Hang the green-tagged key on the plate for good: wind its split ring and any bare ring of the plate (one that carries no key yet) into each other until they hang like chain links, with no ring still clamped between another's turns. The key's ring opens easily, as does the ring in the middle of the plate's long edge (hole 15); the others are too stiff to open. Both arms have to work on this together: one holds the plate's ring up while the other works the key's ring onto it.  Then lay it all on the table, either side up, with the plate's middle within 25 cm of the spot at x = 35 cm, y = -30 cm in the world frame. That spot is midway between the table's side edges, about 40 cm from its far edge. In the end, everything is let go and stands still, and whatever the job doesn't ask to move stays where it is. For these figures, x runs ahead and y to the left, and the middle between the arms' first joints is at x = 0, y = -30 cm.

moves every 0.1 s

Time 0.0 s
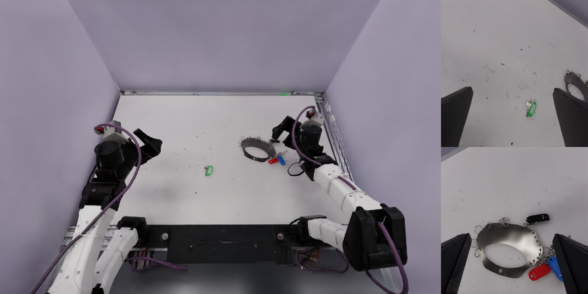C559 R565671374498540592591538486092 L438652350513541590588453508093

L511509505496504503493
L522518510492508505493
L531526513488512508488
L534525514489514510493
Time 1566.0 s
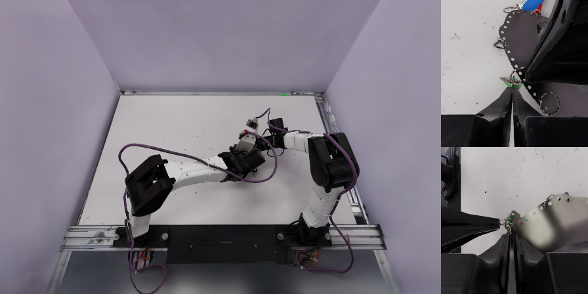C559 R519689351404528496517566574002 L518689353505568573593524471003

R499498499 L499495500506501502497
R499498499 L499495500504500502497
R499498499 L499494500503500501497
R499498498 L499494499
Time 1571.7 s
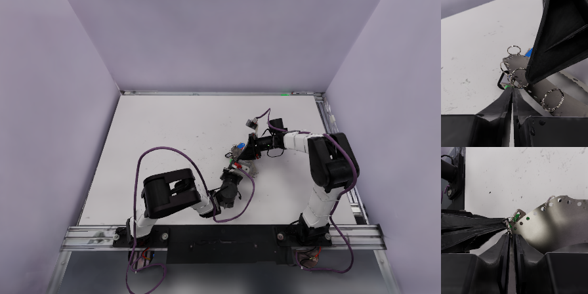C559 R518688350404526494514566574002 L517687351522508597592530477003

L503497500
R500501502 L503497500
R500501502 L503498500
R500501502 L502498500
R500501502 L502498500
R500501502 L502498500
R500501502 L502498500
R501501502 L502499500
R501501502 L502499500
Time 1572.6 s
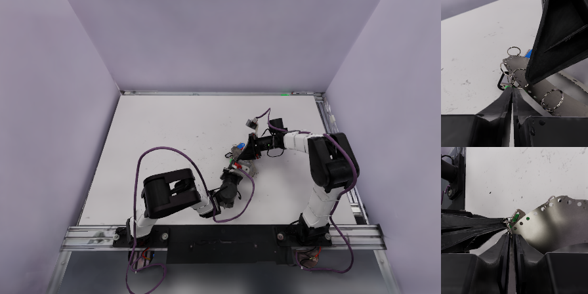C559 R518688350404526494513566574002 L517687351522507597592530477003

R500501502 L502499500
R500502501
hold
hold
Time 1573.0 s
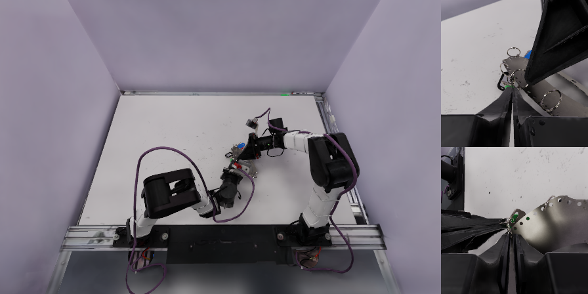C559 R518688350404527495514566574002 L517686351523507597593530476003

hold
hold
hold
hold
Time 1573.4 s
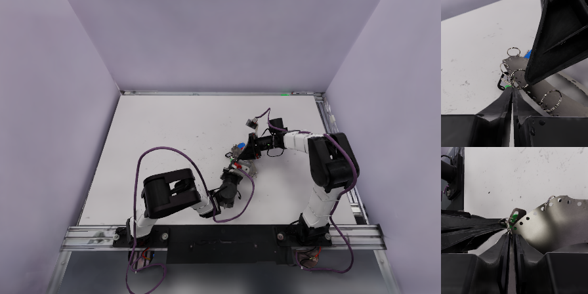C559 R518688350404527495514566574002 L517686351523507597593530476003

hold
hold
hold
hold
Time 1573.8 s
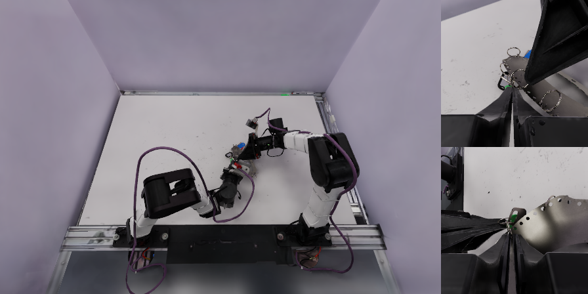C559 R518688350404527495515566574002 L517686351523507597592530476003

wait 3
L500500499
L500499498
L500499498
L499498498
L499498498
L499498498
L499498498
L499498498
L499498498
L499498498
L499498498
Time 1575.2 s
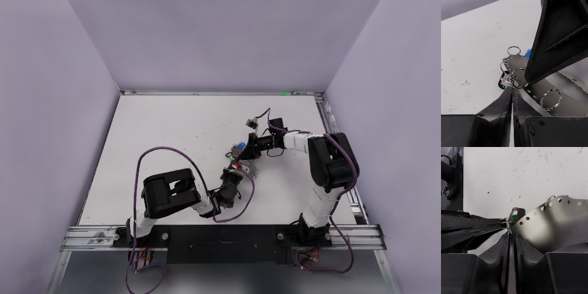C559 R518688350404527495515566574002 L517687351523507597592530476003

L499497499
L499497499
L499497499
L499498499
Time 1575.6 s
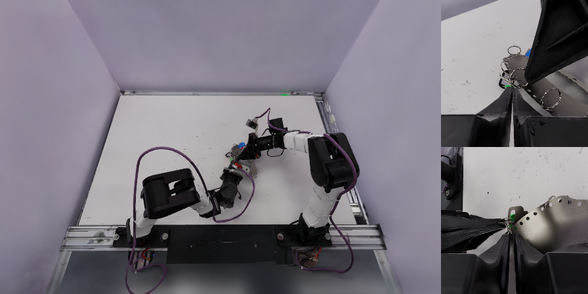C559 R518688350404527495515565574002 L517687351523507597592531476003

L499498499
L500498499
L500498499
L500498500
L500498500
L500498500
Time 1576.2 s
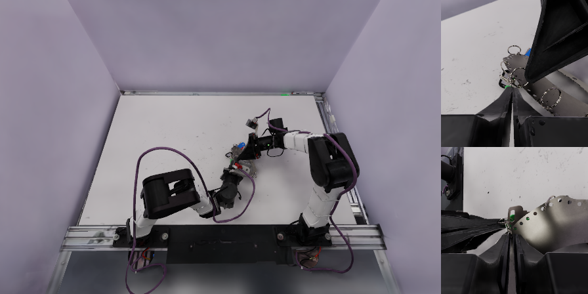C559 R518688350404527495515566574002 L517687351522508597592531476003

L500498500
L500498500
hold
L500498500
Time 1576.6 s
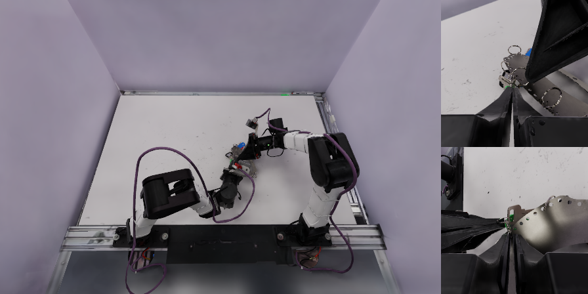C559 R518688350404527495515566574002 L517687351522508597592531476003

L500498499
L500498499
L500498499
hold
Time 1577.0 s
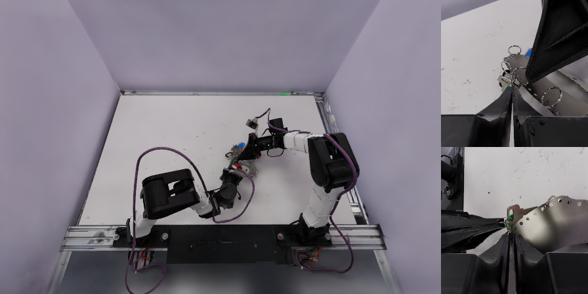C559 R518688350404527495514566574002 L517686351522507597592531476003

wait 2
L500499499501500501497
L500500498501500503497
L499500497501500505497
L499501497502500507497
L499501497502500507497
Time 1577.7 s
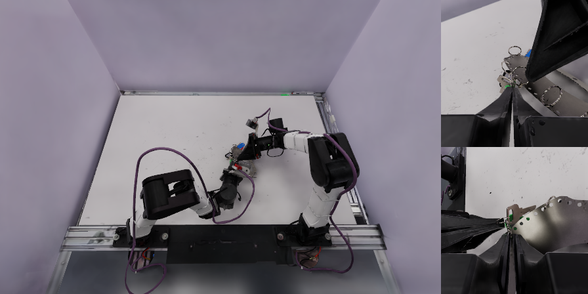C559 R518688350404526494513566574002 L517686350522507597592532477003

R501501502 L499501498501500506497
R501502502 L499502499501500505497
R501502502 L499502500501500504497
R500502501 L499502500500500504497
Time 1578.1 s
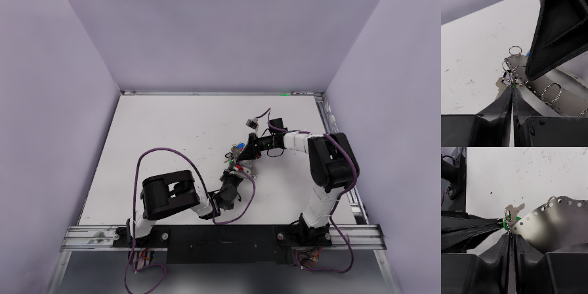C559 R518688350403525494513566574002 L517686349522507597591535477003

R500502501 L500502500
R500502501 L500502500
R501501502 L499502501
L499502501
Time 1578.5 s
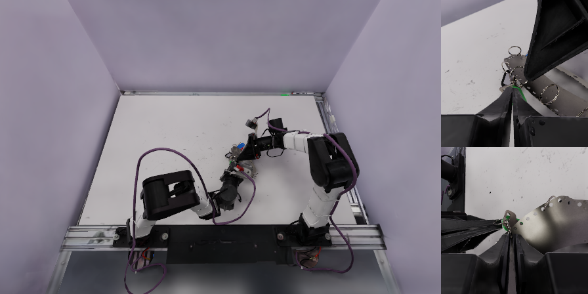C559 R518688350404526494514566574002 L517686349522507597591536477003

L499502501
L499502501
L499502501
L499502501
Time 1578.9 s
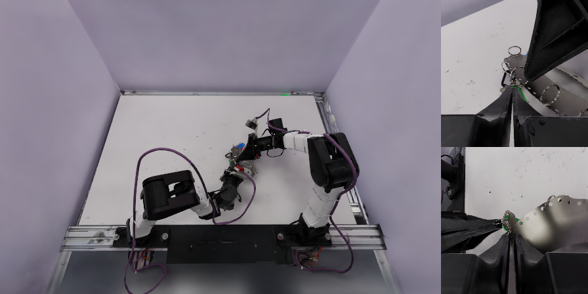C559 R518688350404527494514566573002 L517686349523507597590536476003

hold
hold
hold
R500498501
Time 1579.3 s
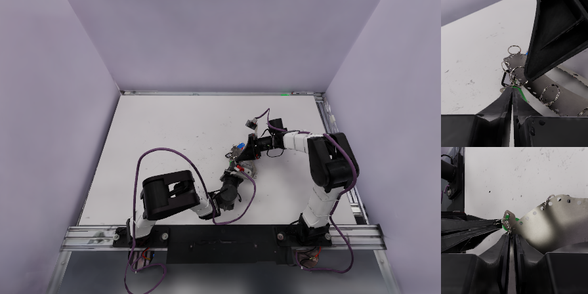C559 R518689350404527494515567573002 L517686349523507597590536476003

R500498501
R500498501 L500499501
R500498501 L501497501
R499498501 L501497501500499499514
R499498501 L501496501501499499507
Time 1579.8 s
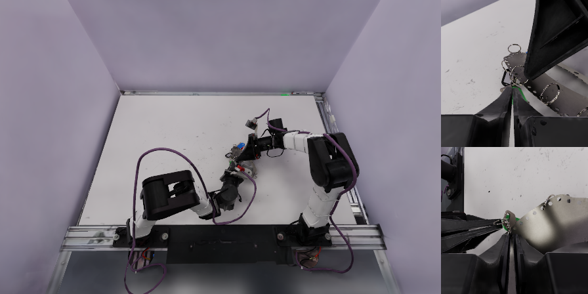C559 R518689350404528495515566573002 L517687349523508597590537476008

R499498501 L501496501501499498506
R499496499 L501497501
R499496498 L502497501
R499496498 L502497501
R499496498 L502497501
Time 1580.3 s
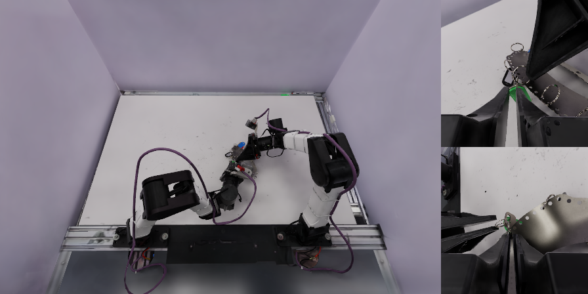C559 R518690350404529496517565574002 L517686349522508597590538477011

R499496498 L502498501
R499496498
R499496498
R499496498
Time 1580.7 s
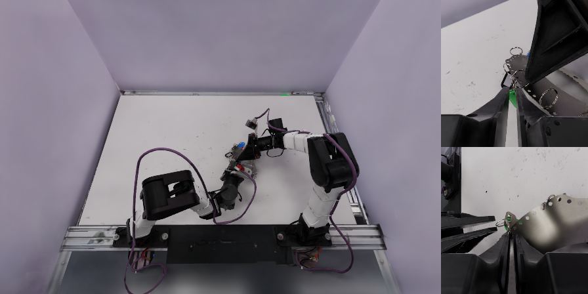C559 R518689350404528495516566574002 L517685350522506597591535477011

R499497499 L500503500
R499498499 L500503500
L500503500
L500503500
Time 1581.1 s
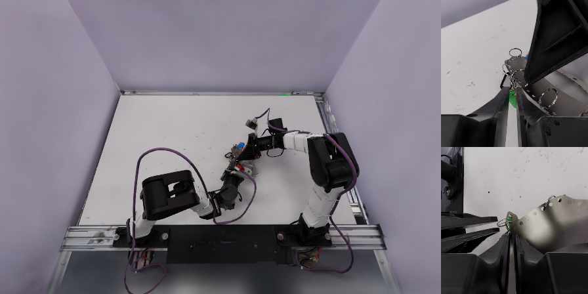C559 R518689350404527495514566574002 L517685350522506597591535477011

L500503500
L500503500
L499503500
L500503500
L500503500
L500502500
L500502500
L499503498496500500500
L498503497493499499500
L498503495490498497504
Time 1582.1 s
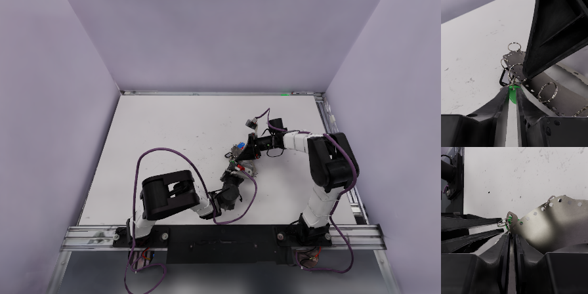C559 R518689350404527495514566574002 L517688349522510597590537476011

L498497494489497494500
L499491496485496495500
L500491497481495498500
L499494499478494502500
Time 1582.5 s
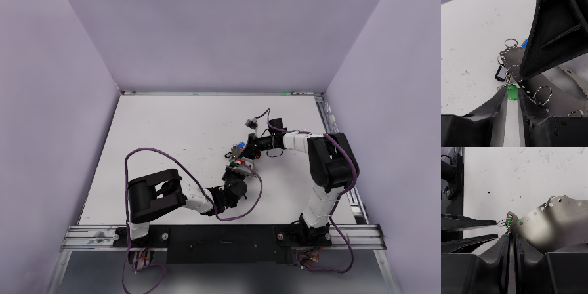C559 R518689350404527495514566574002 L519684349519521596592529475014

L496499498476495504500
L490508498474495508500
L485512498472494510500
L484509498472494509500
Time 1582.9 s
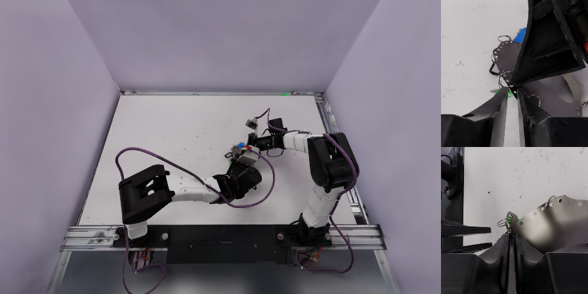C559 R518689350404527495514566574002 L522683351515541590592527473014

L485506497472494508500
L484510495472494509500
L483514495471494511500
L483517494470494512500
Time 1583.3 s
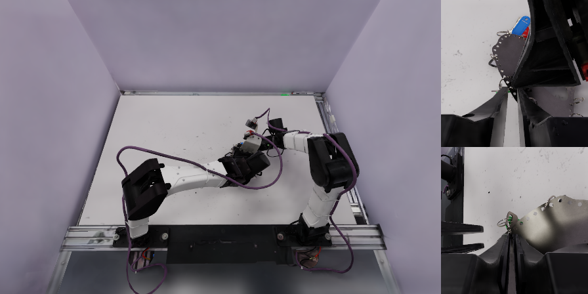C559 R518689350404527495514566574002 L522681353509560579593523471014

L483516493470494512500
L482513493471494511500
L482511492471494510500
L482513492478495509500
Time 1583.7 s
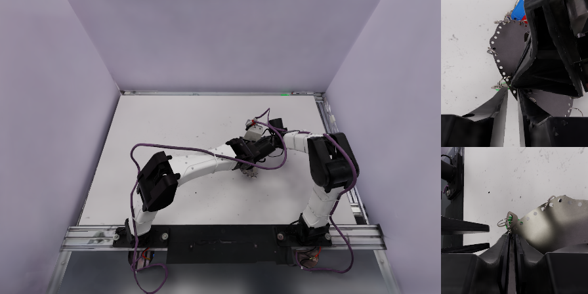C559 R518689350404527495514566574002 L523682355502577563593522470014

L482515492484496507500
L482514490490498506500
L487509492494498504500
L489505495496498503500
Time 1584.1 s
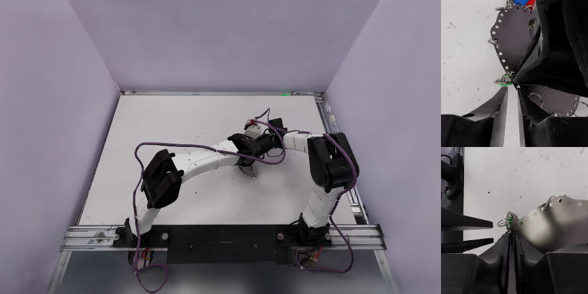C559 R518689350404527495514566574002 L521685354498583556592523469014

L489505497497498503500
L490505497497498503500
L491504498497498502500
L491504498498498502500
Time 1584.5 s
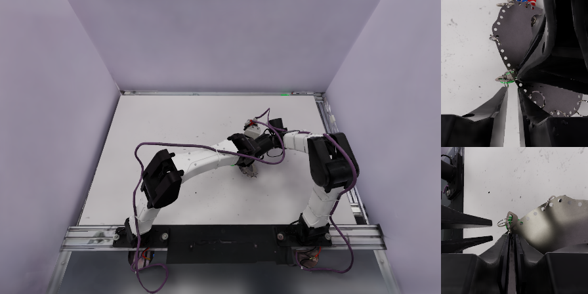C559 R518689350404527495514566574002 L520685353497583555592524469014

L493503499
L495503499
L497502498
L498501499
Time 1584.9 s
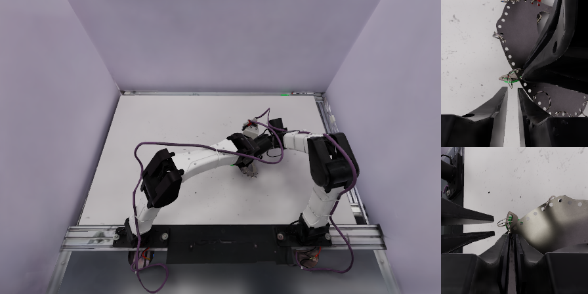C559 R518689350404527495514566574002 L518686353495584554592524470014

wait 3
L501498500
L501498500
L501498501
L501498501
L501498501
L501498501
L501499501
L500501501
L500502501
L500503501
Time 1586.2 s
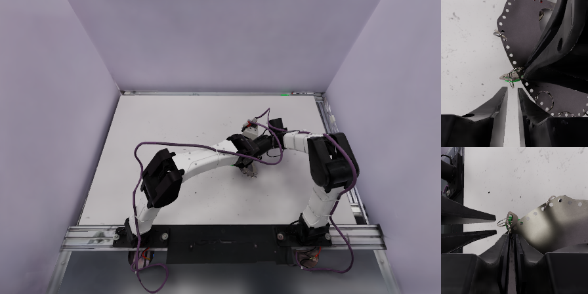C559 R518689350404527495514566574002 L517688353494584554592525470014

L501502502
L502502503
L502500503
L502499503
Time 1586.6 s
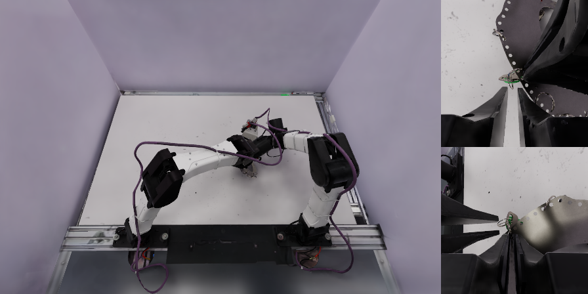C559 R518689350404527495514566574002 L517689353494584554592525470014

L501498503
L501499502
L501499502
L501498502
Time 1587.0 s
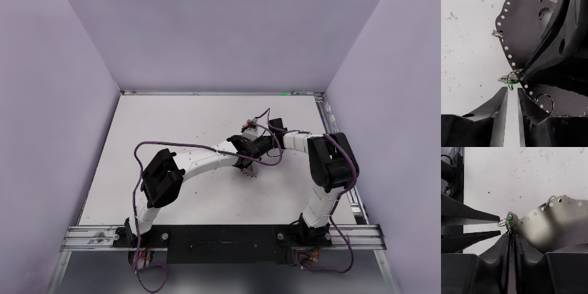C559 R518689350404527495514566574002 L517689353495584554592525470014

L501497502
L500498501
L500498501
L500498500
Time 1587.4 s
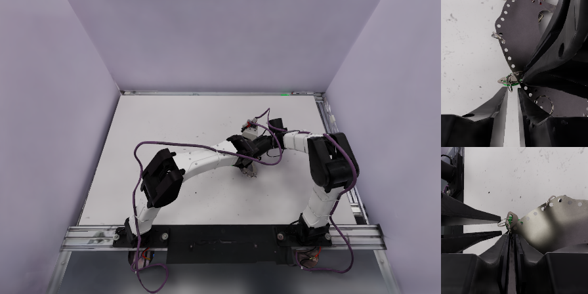C559 R518689350404527495514566574002 L518689353495584554592524470014

L500498500
L500498500
L500498500
L498498500
L497497501
L497497501500500500486
L498498501500500500486
L499500500500500500492
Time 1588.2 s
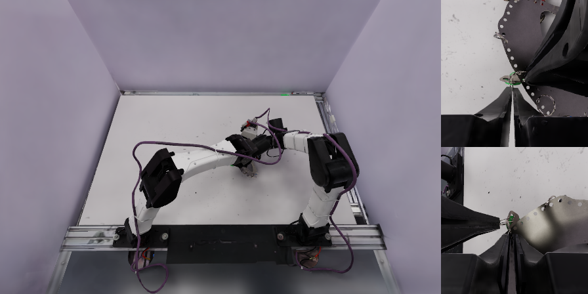C559 R518689350404527495514566574002 L517688354495584554592524470005

hold
hold
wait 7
L499500499505501499496
L499500498511502498496
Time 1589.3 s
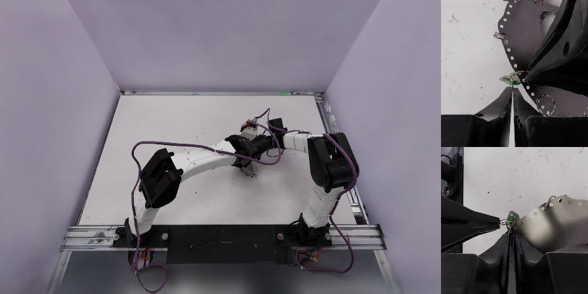C559 R518689350404527495515566574002 L517688354497583555593523470004

L499499497516503497496
L499498497520504499496
L498498499522504500496
L499498499523504500496
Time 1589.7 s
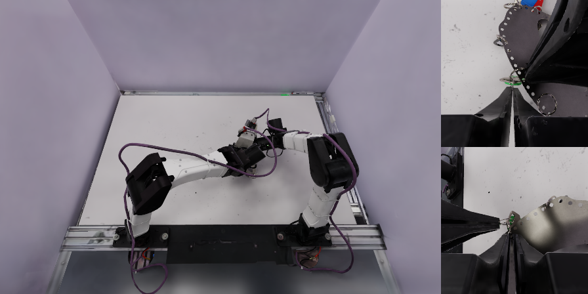C559 R517689350404527494514566574002 L516688353504573568593522471004

R502499501 L499498499517502501496
R502499501 L499498500511501502496
L499498501506500504496
L499499501504500503496
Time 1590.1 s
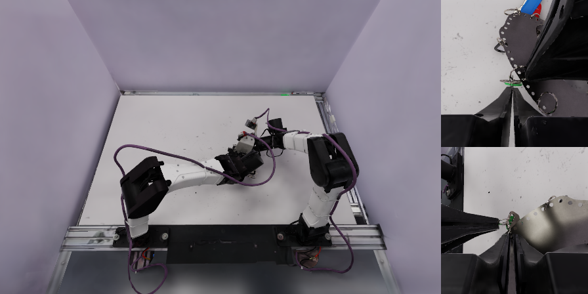C559 R518689350404527494514566574002 L517688352507567574593523471004

L499499501503499503496
L499499500503499503496
L498499500503499503496
L498500501503499503496
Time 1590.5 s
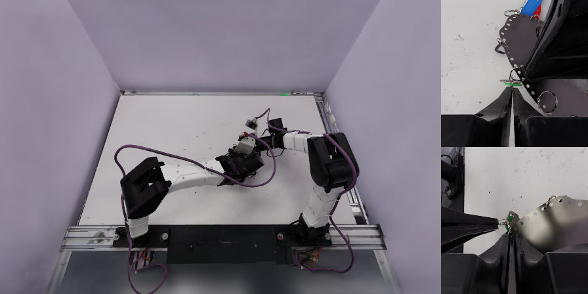C559 R518688350404526494514566574002 L517687352506565576592525471004

L498501501
L498501502
L498502501506500500496
L498503501511502498496
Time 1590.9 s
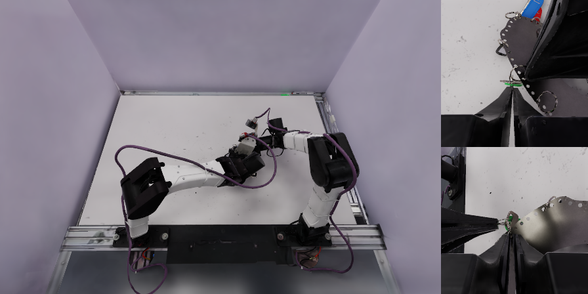C559 R518688350404526494514566574002 L517687352506562578592526472004

L498503500516503497496
L498500499518504496496
L498499499518504497496
L498499500519504497496
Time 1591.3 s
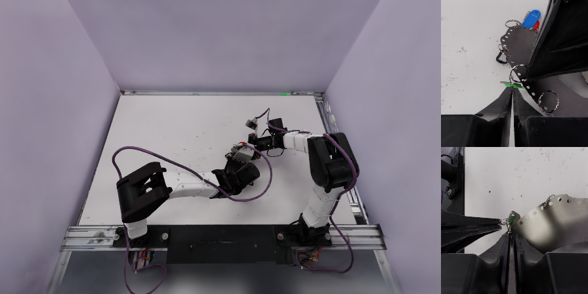C559 R518689350404527494515567573002 L517687351512547588593526473004

L498498500514503498496
L498498501508502500496
L498498501503502501497
L499498501
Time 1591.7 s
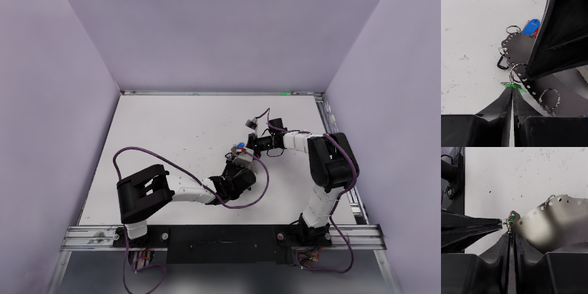C559 R518688350404527494514567573002 L517687351514539591592529474004

hold
hold
hold
hold
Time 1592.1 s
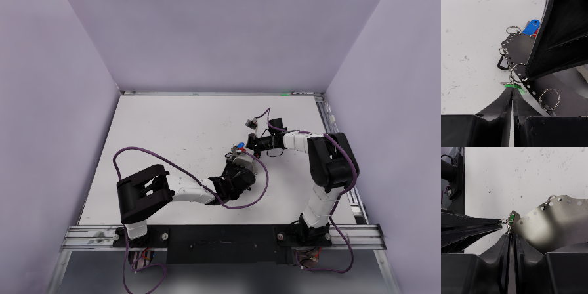C559 R518688350404527494514566573002 L517687351514538591592529473004

hold
hold
hold
hold
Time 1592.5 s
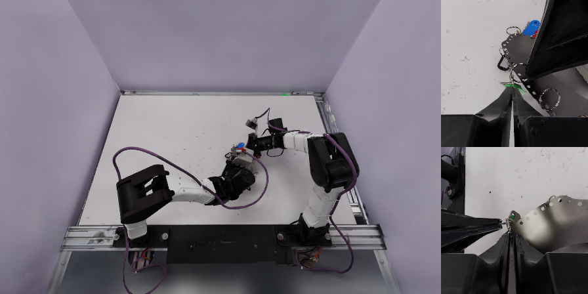C559 R518688350404526494514566574002 L517687351515538591592529473004

hold
hold
hold
L500500499505501498497
L500500498511503497497
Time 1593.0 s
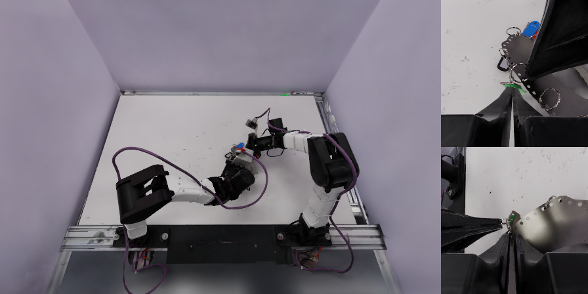C559 R518688350404526494514566574002 L516687351516537592592528473004

L500500498516503496497
L499500500520503497497
L500499501521502497497
R501502501 L500501502522502497497
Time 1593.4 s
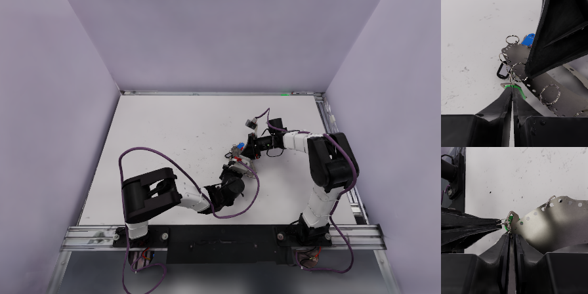C559 R518688350404527494514566574002 L516687350522521595592528473004

L500499502516501498497
L500497501511500498497
L500496501506499498497
L500498501504498498497
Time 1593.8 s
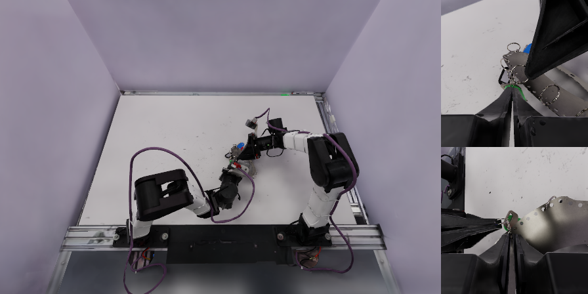C559 R518688350404526494513566574002 L516686349524511597592530474004

L500502501503498498497
L500502501502498498497
L500502501
L500502501
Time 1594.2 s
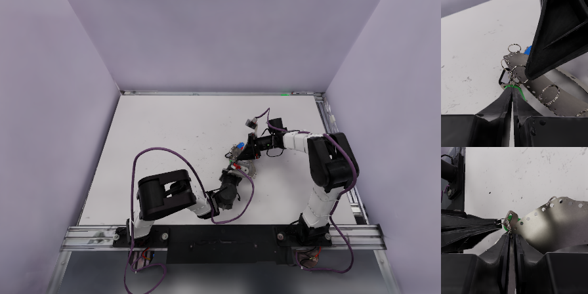C559 R518688350404526494513566574002 L516686349523509597592530476004

hold
hold
hold
hold
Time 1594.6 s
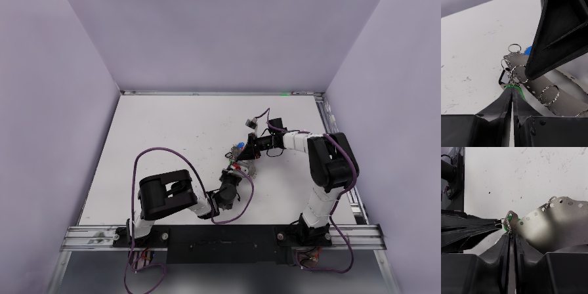C559 R518688350404527494514566574002 L516686349523508597593529476004

hold
L501500501
L501498501
L501498501500500501514
L501498500500501501507
L502498500500501500505
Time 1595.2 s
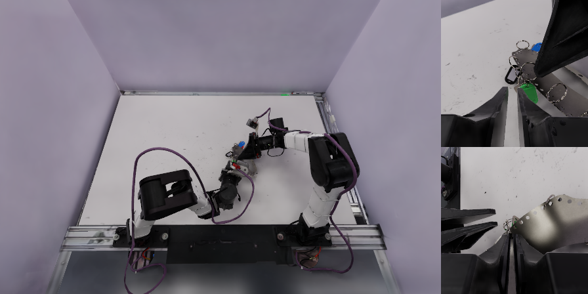C559 R519689352404529497517565574002 L514686350518508598593530480012

R496498495 L507499499500504500500
R493497493499496502499 L510499499500506499500
R494496493499496502499 L512499498499507499500
R496496494499497502499 L512499498499507499500
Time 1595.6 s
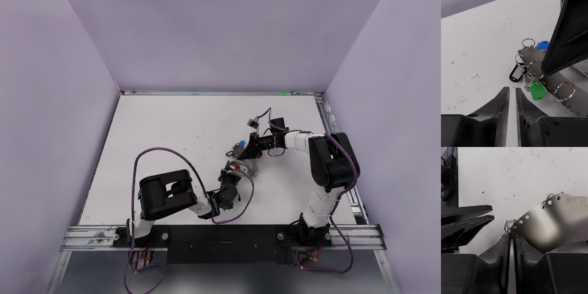C559 R520690352404529498518565574002 L514686350517508598593531482010

R496496495499497502499 L511499498499507499500
R496496496500497502499 L510498499500506498500
R497496498500498502499 L507497499500504498500
R498496500 L505497499500502498500
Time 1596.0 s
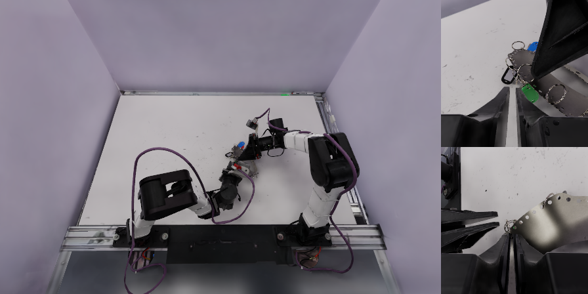C559 R519689350404529496517566573002 L516687350521509597592532477010

R499496501 L502497500
R499498501 L501497500
L500496501
L500497500
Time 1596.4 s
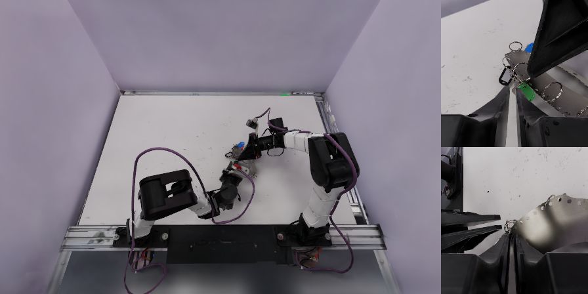C559 R519689350404528495515566574002 L516687349522509597592531476010

L500497501
L500497501
L499497501
L499498500
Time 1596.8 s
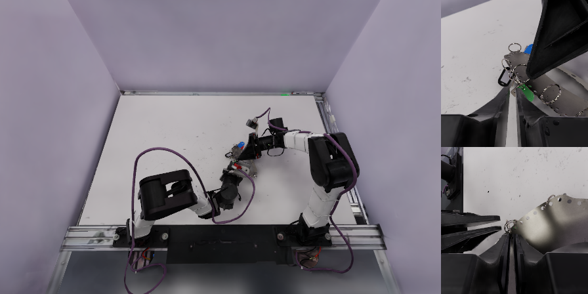C559 R519689350404528495515566574002 L517686350523509597592530476010

L499498500
hold
hold
hold
hold
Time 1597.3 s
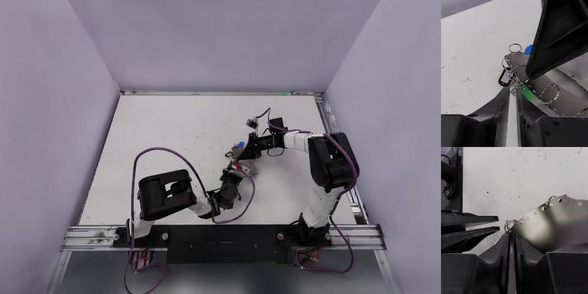C559 R518688351404527495515565574002 L517686350523509597592530476010

hold
hold
L498499500495499498500
L497498500489499495500
L496497500485498493500
